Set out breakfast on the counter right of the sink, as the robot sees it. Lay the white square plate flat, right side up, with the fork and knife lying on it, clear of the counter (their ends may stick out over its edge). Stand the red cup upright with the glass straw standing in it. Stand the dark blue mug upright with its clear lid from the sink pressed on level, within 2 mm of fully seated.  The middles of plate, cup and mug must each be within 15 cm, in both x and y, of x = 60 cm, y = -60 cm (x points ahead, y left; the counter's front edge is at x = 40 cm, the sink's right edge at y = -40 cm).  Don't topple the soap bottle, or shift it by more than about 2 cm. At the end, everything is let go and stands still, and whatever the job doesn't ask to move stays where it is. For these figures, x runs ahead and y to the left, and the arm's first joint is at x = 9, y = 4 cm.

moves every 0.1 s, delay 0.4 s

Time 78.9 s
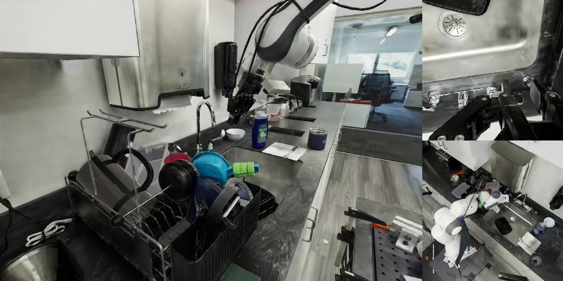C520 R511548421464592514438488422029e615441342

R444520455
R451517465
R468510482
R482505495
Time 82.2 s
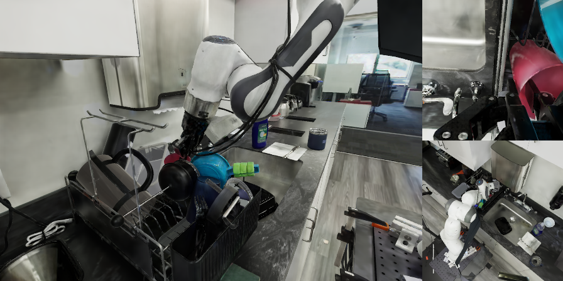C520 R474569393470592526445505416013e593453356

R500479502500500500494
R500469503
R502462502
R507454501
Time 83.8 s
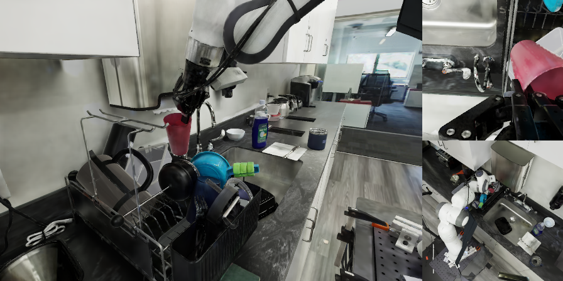C520 R477539397470592527444506417006e604445346

R503497498
R501497499
hold
R498500501
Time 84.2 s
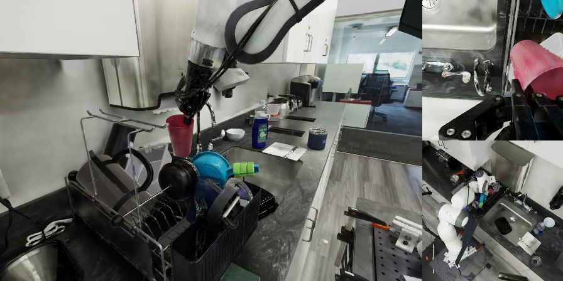C520 R479540397471592526445506417006e605444346

R497501501
R497501501
R497501501
R497501501
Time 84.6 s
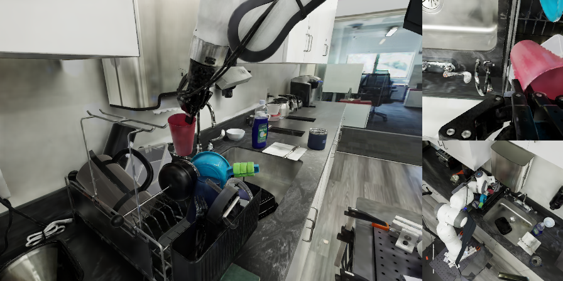C520 R480539396471592526445506417006e606444344

R497501501
R498502500
R498502500
R498502500
R498501501
R498501501
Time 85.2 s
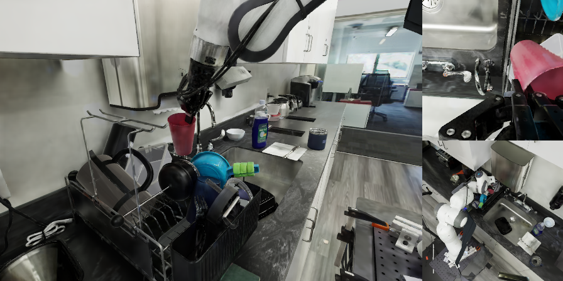C520 R479539396471592526445506417006e606444344

hold
hold
hold
hold
hold
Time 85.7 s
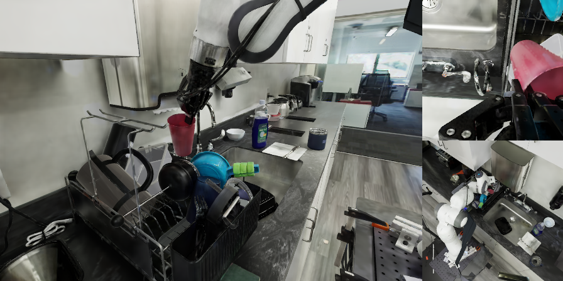C520 R479539396470592526445506417006e606444345

R509499512499500499494
R520501523
R537502539497500499494
R551504549496500498494
R563506551496500498494
R570507547497500498494
R575509539498500499494
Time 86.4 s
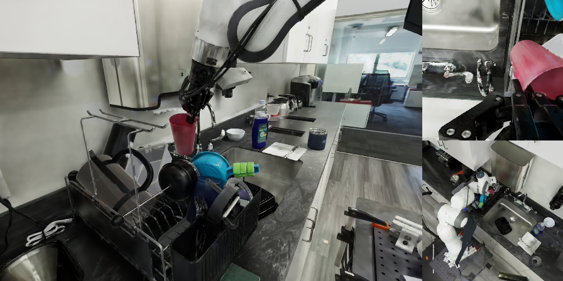C520 R481540400471592525445505416006e606444345

R577511532498499499494
R579513528498499499494
R579514526498500499494
R579514526498500499494
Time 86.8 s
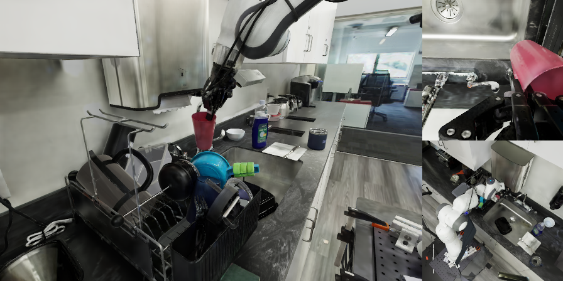C520 R497543417472594519445501417006e610443347

R578514526498500499494
R577514526498500499494
R575515526497500498494
R574515526497499498494
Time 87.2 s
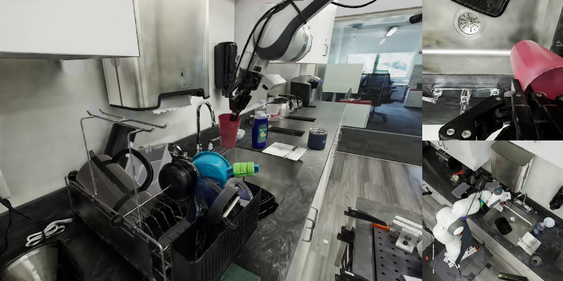C520 R518547430473595516445498416006e615442345

R573515525496499498494
R572516524495499499494
R571517525494499499494
R570518526494499499494
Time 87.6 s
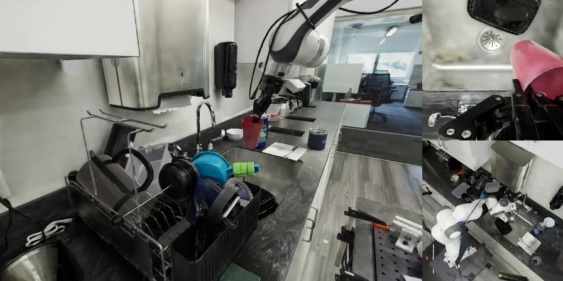C520 R540553442474596514445497417006e619441345

R568519527494499499494
R565518530493499499494
R563518532493499499494
R563518534493499500494
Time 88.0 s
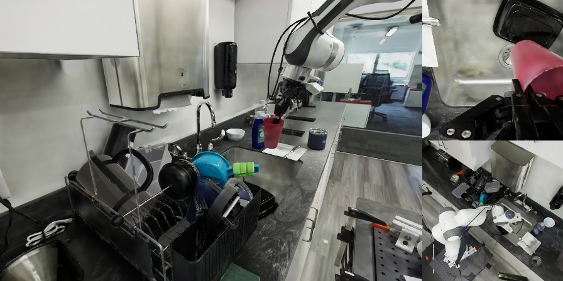C520 R563557452475596512444496417006e622441348

R562518536493499500494
R560519539494499500494
R558519543494499500494
R554519549495499501494
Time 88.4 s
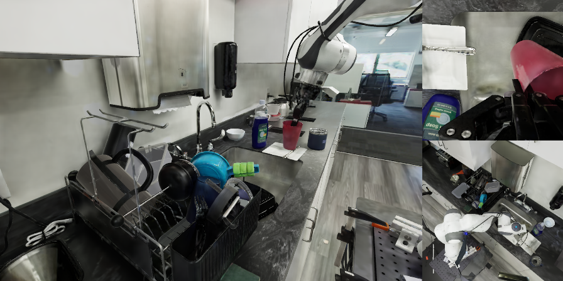C520 R585563462477597508444494417006e624443355

R551519553495499501494
R547520559496499501494
R545520562496498501494
R535526555497498502494
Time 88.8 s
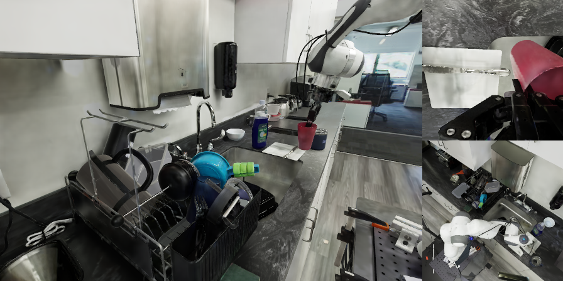C520 R606568474479598505444492418006e626447366

R527531547497499502494
R514535530497499502494
R504534517497499502494
R497527507497499502494
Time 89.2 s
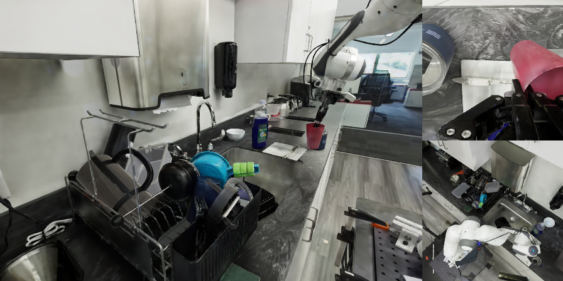C520 R622573490479598504444492418006e628456380

R495519504
R495509503
R495502502
R495498502
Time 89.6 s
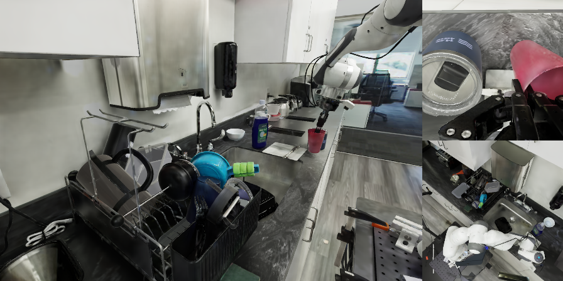C520 R629584499479598502444490417006e630466391

R495497501
R496497501500500501520
R496498500500500501520
R496498500500500501519
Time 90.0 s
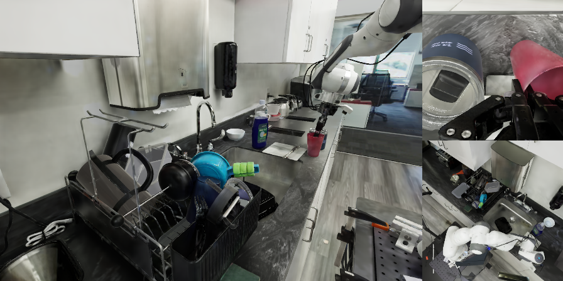C520 R629588499479598501445489417006e630469393

R496499499500500501510
R498499499
hold
hold
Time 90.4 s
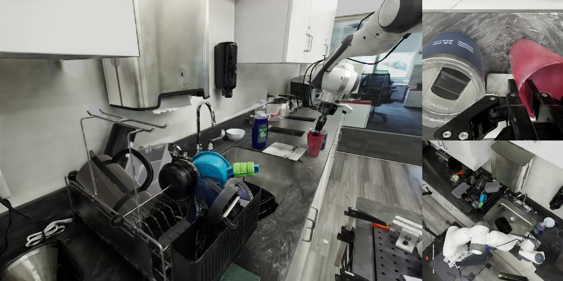C520 R628588500478598502445489417020e630469393

hold
hold
hold
hold
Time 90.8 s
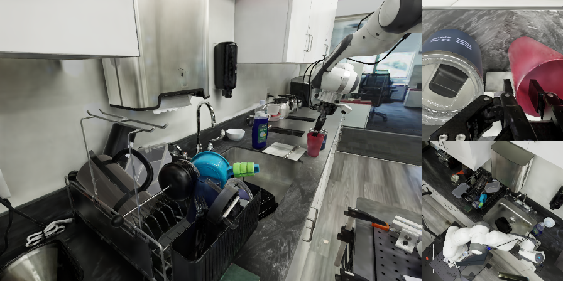C520 R628588500478597502445489417026e630468393

hold
hold
hold
R499499499
R499499499
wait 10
R503486498
R506473498
R499459487500497499500
R490451476500494498500
R472458457501488496500
R456467440501484495500
R444477428502481494500
R441481423503480494500
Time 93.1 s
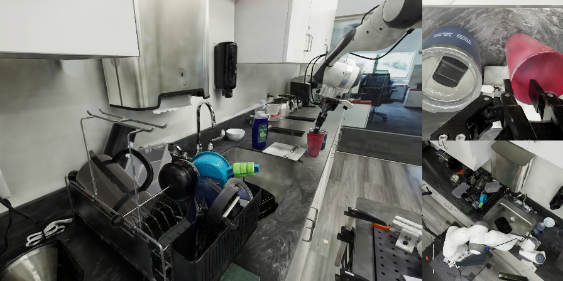C520 R627581499476597501446488417026e630465390

R443483424504480494500
R446482425505480494500
R448482427506480494500
R449481429507480494500
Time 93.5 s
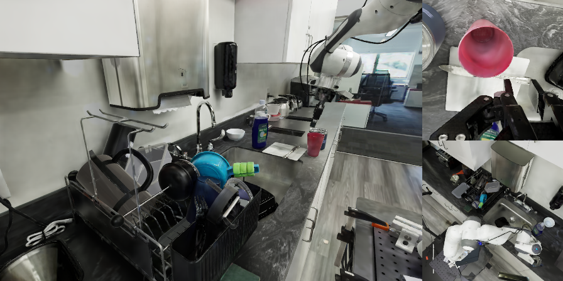C520 R613570485478597497459488410026e627455378

R449481431507480495500
R448480433507481495500
R448480435507482495500
R447480436507482495500
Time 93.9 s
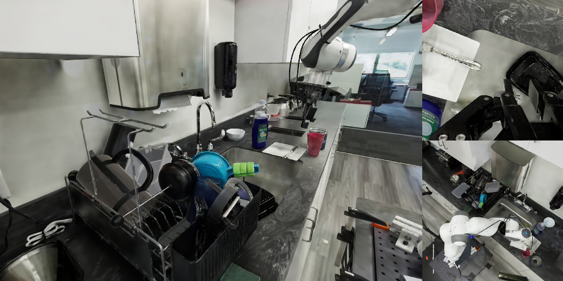C520 R594564462482598494479490403026e624446362

R447480437507483495500
R446480437506483495500
R446480437506483495500
R446479437505483495500
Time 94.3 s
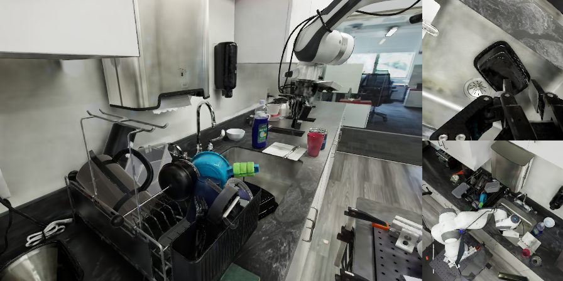C520 R575558441487599493501493400026e624441346

R446479438505483496500
R445479439505483496500
R445479440505483496500
R444479441504483496500
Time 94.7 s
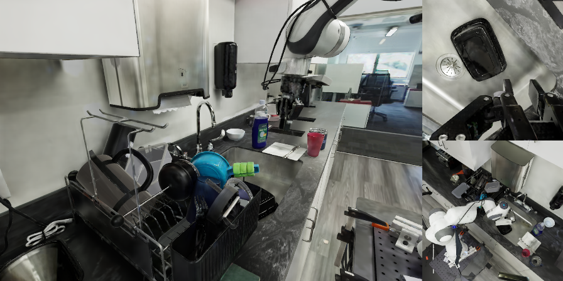C520 R557553420491599495521497402026e625439334

R441479441504484496500
R439480442504486496500
R437485441503488497500
R436491439503491497500
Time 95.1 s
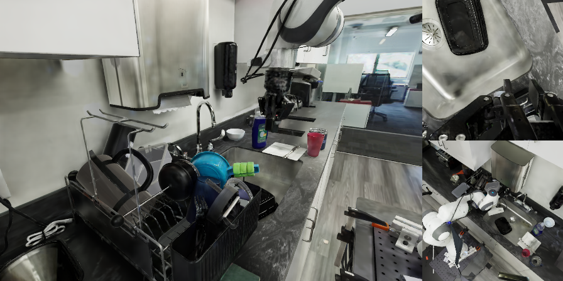C520 R539548399495600496541498409026e626439327

R435499438502494498500
R435505437501497498500
R436510437
R437512438
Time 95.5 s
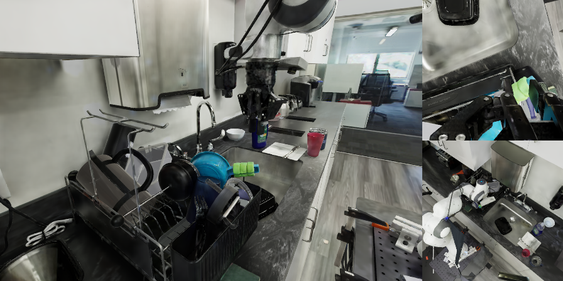C520 R523542377499600499556500417026e625439325

R444512448
R450510458
R462507478
R472504492
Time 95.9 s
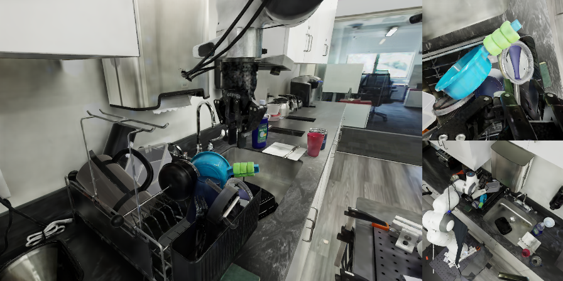C520 R508543356500600501561500421026e619440327

R480501501
R484500504
R486499504
R489500503
